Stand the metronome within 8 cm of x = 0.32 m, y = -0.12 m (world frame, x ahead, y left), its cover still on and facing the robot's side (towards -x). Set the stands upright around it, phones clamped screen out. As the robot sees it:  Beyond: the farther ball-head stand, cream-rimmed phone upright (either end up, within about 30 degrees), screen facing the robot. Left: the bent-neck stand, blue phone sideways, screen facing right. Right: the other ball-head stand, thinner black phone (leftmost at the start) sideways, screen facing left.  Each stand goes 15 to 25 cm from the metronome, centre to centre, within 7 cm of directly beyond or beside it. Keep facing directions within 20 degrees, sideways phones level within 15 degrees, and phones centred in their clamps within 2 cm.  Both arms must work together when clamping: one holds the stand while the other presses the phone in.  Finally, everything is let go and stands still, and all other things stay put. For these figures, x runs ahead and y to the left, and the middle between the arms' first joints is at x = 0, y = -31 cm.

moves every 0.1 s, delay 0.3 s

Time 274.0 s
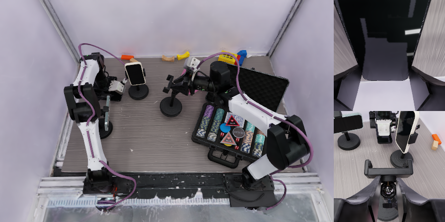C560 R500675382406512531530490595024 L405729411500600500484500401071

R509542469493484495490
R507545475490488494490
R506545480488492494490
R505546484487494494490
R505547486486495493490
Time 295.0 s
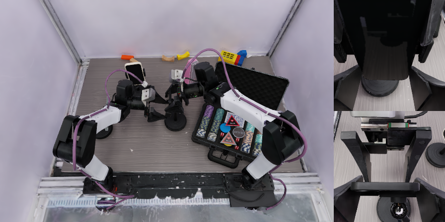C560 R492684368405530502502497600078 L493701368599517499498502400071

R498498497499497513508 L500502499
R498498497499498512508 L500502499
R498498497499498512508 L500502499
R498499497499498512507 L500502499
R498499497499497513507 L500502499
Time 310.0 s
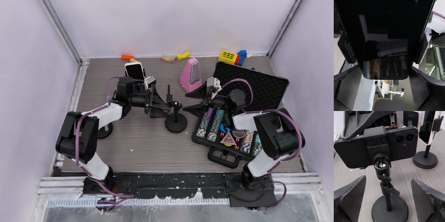C560 R512689370402489519519505598069 L494691359599512493511401493071

L499499502
L499500502
L499500502
L499500502
L500500502
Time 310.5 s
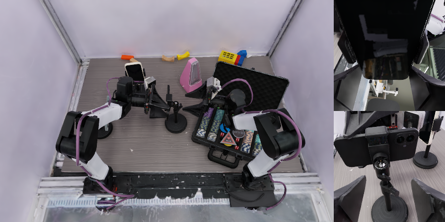C560 R512689370402489519519505598069 L494690359599511492511401499071

L500500502
L500500502
L500500502
hold
L500500502
L500499502
L500498501
L500498501
L500498501
L500498501500499500516
L500498501500499500516
L500498501500499500515
L501496502505500499500
L502496501507501499500
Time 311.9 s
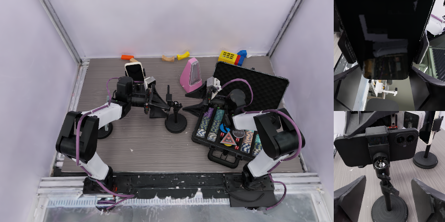C560 R512689370402489519519505598069 L494690359599511492512401504084

L502495501507501499500
L502495501507501499500
L502496499506501499500
L502497497504501499500
L502497497504501499500
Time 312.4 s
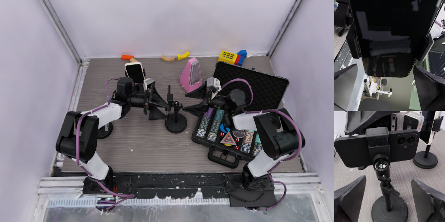C560 R512689370402489519519505598070 L493691359599512493512401505086

L502496497503501499500
L501497497503501499500
L501497497
L501497497
L501497497
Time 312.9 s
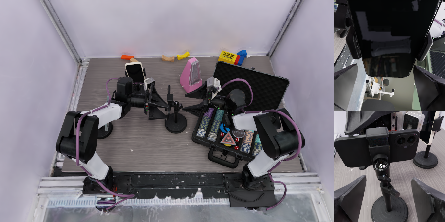C560 R512689370402489519519505598070 L493691360599512493512401504086

L501497497
L500497497
L500498497
L500498497
L500499497
L500500498
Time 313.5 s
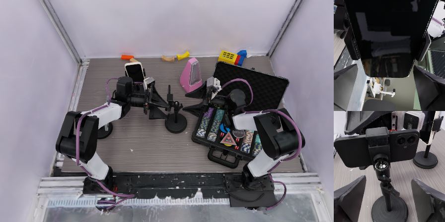C560 R512689370402489519519505598070 L494690360599512493512401502086

L500501498
L500501499
L500501498
L500501499
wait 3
L497500499500499500500
L495499499
L494499499500498500500
L492497500
L490498500500497500500
